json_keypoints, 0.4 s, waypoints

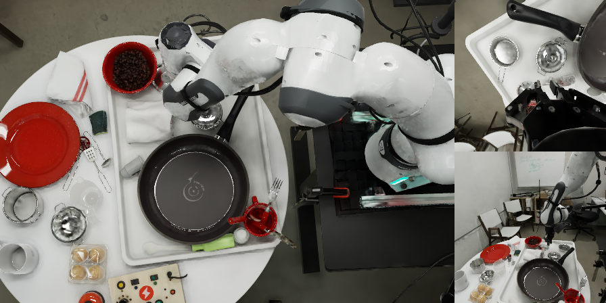R 516 -250 115, 0 0 -100, 37 93 0, 31. Camera 444 244 1497, -2 -22 -98, -100 8 0
{"arm": {"points": [516.4, -250.7, 234.6, 507.0, -274.3, 114.5, 525.8, -226.4, 114.6]}}

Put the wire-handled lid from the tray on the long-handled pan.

{"arm": {"points": [582.9, -328.2, 198.3, 572.5, -352.5, 78.4, 591.8, -304.2, 78.2]}}
